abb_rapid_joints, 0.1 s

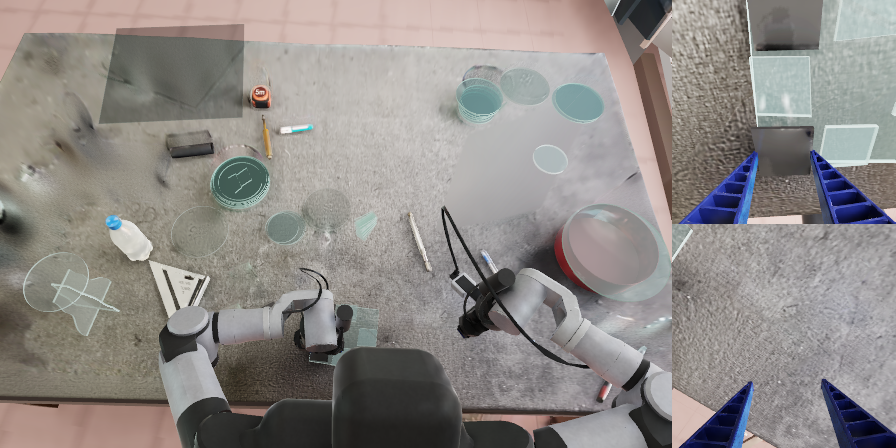R joints -47 -88 44 -124 -84 74 -78, 316 -289 144, 14 11 -98, 62 -79 0, 62. L joints -57 40 -65 -114 60 92 12, 253 82 30, -1 0 -100, -9 -100 0, 49. Camera 31 58 1263, 44 -1 -90, 3 -100 2
T_ROB_R: MoveAbsJ [-47.4,-88.0,43.7,-123.9,-84.0,74.1,-77.6], vmax, fine, tool0;
T_ROB_R: g_MoveTo 62.1;
T_ROB_L: MoveAbsJ [-57.0,40.4,-65.5,-114.4,60.2,91.8,12.2], vmax, fine, tool0;
T_ROB_L: g_MoveTo 48.7;

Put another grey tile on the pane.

T_ROB_R: g_MoveTo 62.8;
T_ROB_L: MoveAbsJ [-56.9,40.2,-65.8,-114.2,59.7,91.4,12.4], vmax, fine, tool0;
T_ROB_L: g_MoveTo 41.2;
